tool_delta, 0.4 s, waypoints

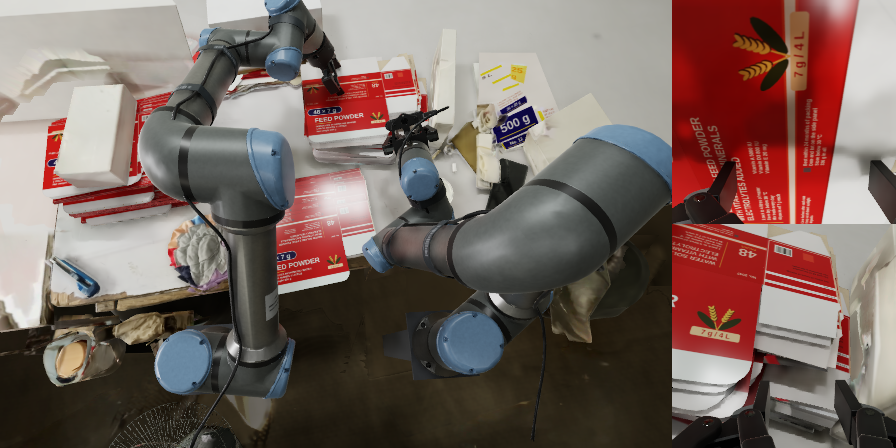R 187 862 550, 7 62 78, 94 -30 15, 45. L 8 884 733, 42 91 5, -11 0 99, 87. Camera 979, 0 95 32, 100 0 0

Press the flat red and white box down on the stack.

R494500488500500500501 L503499504500500500500
